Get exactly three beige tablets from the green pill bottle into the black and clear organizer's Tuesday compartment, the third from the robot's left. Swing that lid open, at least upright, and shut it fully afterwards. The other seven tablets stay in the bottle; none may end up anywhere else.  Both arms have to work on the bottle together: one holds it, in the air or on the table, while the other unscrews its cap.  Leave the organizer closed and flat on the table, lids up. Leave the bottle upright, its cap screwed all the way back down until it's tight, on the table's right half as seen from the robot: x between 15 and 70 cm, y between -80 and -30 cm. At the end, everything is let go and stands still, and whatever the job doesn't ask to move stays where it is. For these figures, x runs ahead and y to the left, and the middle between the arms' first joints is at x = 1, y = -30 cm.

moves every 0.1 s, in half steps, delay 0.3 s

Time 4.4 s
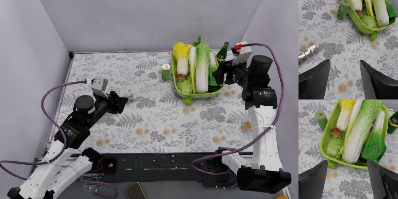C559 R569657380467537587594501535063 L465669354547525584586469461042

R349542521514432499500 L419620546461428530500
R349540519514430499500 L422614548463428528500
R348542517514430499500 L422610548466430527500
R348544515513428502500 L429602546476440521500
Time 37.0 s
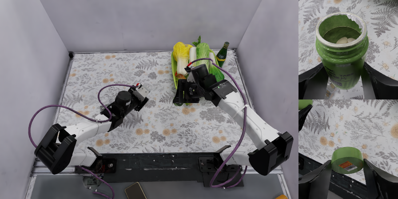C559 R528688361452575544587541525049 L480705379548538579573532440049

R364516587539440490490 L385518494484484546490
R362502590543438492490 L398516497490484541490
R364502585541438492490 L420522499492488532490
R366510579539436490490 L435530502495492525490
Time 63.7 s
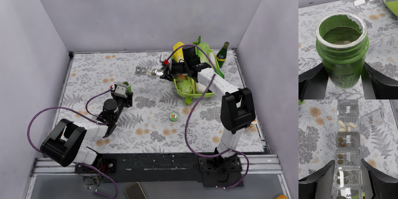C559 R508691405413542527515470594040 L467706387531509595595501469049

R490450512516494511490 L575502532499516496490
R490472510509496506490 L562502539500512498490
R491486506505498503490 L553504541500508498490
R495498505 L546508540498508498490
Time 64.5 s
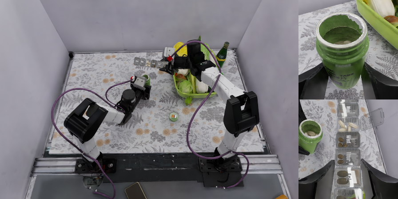C559 R507677407410531531516457589040 L490707399543507590590500457049

R500512500 L509518502494504503490
R500512500 L506520499494504503490
R500512500 L505520495493504503490
R500512500 L503518495494504503490
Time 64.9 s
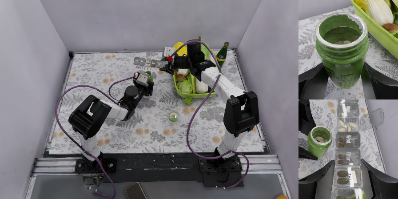C559 R507677407410530531516457589040 L494706404544505590590500456049

R500512500 L503518495494504503490
R500510500 L503516495494504501490
R500510500 L501516496494502501490
R500508500 L502514498
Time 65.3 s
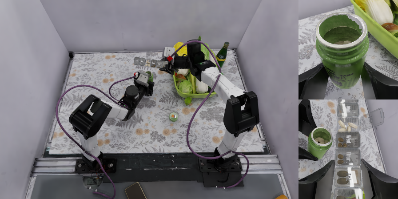C559 R507677407410530531516457589040 L494706404545506589589500455049

R502506500 L500510498
R502504500 L500506498
hold
hold
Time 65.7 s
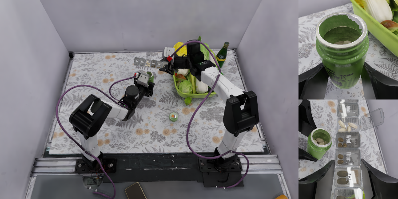C559 R507678407410531531516457589040 L494707403545508589589500454049

hold
hold
hold
hold
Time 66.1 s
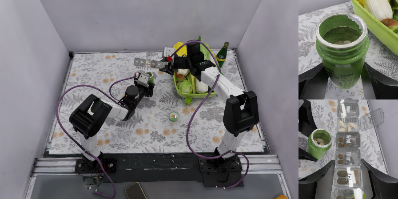C559 R507678408410532531516458589040 L494708403546509589589499454049

R500498502508500498490
R503496504515502495490
R506494501529502490490
R509492496540504486490
R510486488550504484490
R506468480560502486490
R501448484567500489490
R502444487570500493490
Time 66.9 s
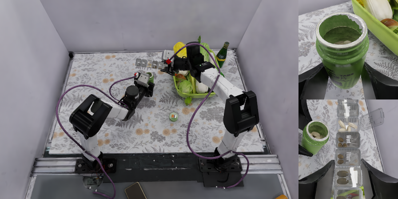C559 R509682408413535535515451586040 L494708403546509589589499454049

R501448494568500495490
R499456494566500495490
R497456494565500498490
R497454493565500498490
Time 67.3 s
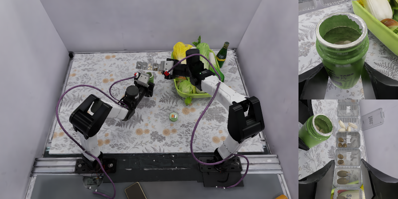C559 R509681405415531543510430571040 L494708403546509589589499454049

R498452490565500498490
R498452490563500498490
R498456488555500500490
R500460488547500499490
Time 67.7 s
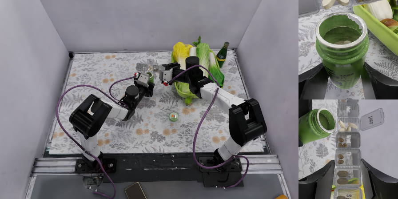C559 R509683405416526548507418556040 L494708403546509589589499454049

R500464488535500501490
R499470486527500501490
R499470486521500502490
R500470488517500503490
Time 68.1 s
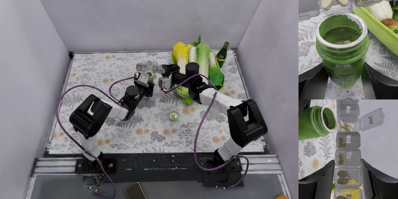C559 R509683404417520552504409540040 L494708403546509589589499454049

R500470488515498503490
R500470488513498504490
R500470488513498504490
R500470488513500504490
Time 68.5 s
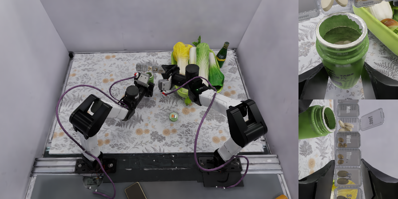C559 R509683404417518552503407536040 L494708403546509589589499454049

R500472490511500504490
R498476492509500502490
R500488498
hold
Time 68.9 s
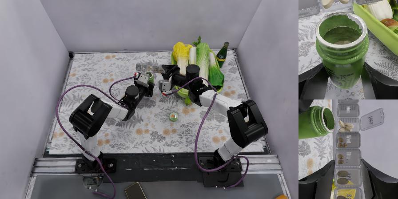C559 R509681403417516553503406534040 L494708403546509589589499454049

R502508502
R502508502
R500508500
R500506500
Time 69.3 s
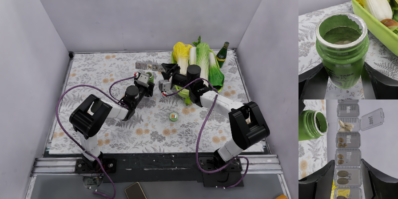C559 R509678402416513553504405530040 L494708403546509589589499454049

R500506500
R500506500
R500506500
R500506500
R500506500
R500500500504500501490
R500494500510500500490
R498492500520500500490
R498486498531500500490
R496486499536500499490
R496490499538500499490
R494492499536500497490
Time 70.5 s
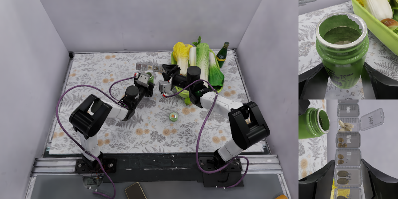C559 R509679402416512554503404527040 L494708403546509589589499454049

R494500501534500497490
R496506501530500496490
R496508503526502497490
R496508503518502497490
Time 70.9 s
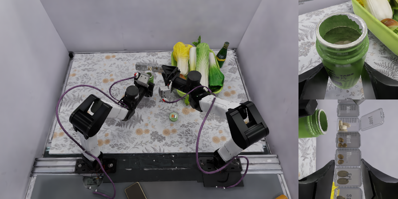C559 R509679400416505554502401512040 L494708403546509589589499454049

R497508505512502498490
R497504505508500498490
R499506506
R499510506
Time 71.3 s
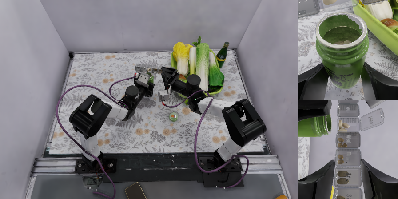C559 R508680399416502554499400503040 L494708403546509589589499454049

R499510506
R499512506
R499512506
R499510504
